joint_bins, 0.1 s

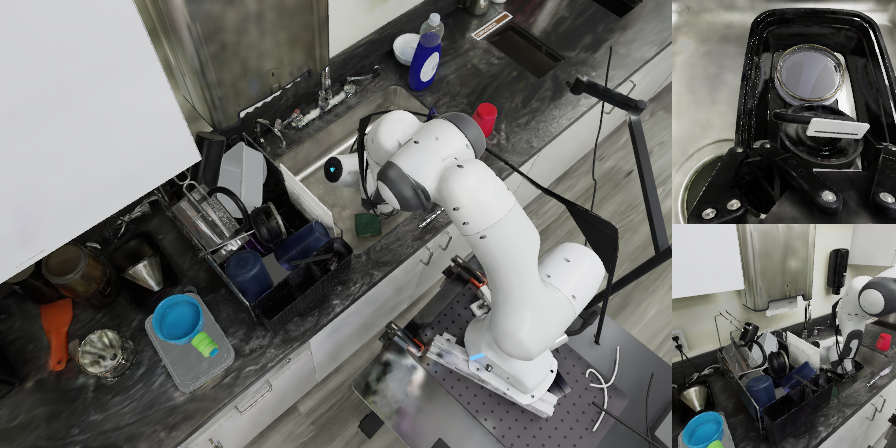R joints -1 61 -14 -100 -59 144 -39, 550 -253 35, -9 -67 -74, -99 13 0, 77. Camera 69 466 1367, 32 -32 -89, -70 -71 0

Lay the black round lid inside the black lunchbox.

128 128 129 129 129 127 126 255
